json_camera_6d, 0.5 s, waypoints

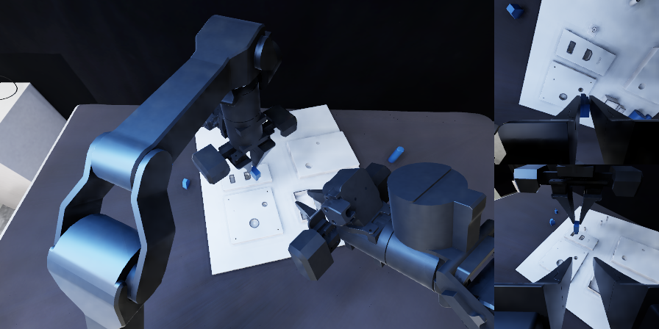R 98 59 405, -53 -23 81, 75 -58 33, 25. L 7 3 486, 10 59 80, 80 -53 28, 9. Camera 538, -4 -53 -85
{"right": {"position": [0.098, 0.059, 0.405], "rotation": [-0.399, -0.782, -0.479, 0.746, -0.580, 0.327], "gripper": 0.025}, "left": {"position": [0.007, 0.003, 0.486], "rotation": [-0.592, -0.612, 0.526, 0.799, -0.529, 0.284], "gripper": 0.009}}

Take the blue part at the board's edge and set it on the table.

{"right": {"position": [0.098, 0.059, 0.405], "rotation": [-0.399, -0.782, -0.479, 0.746, -0.581, 0.326], "gripper": 0.025}, "left": {"position": [-0.174, -0.012, 0.565], "rotation": [-0.160, -0.783, 0.600, 0.986, -0.159, 0.056], "gripper": 0.003}}
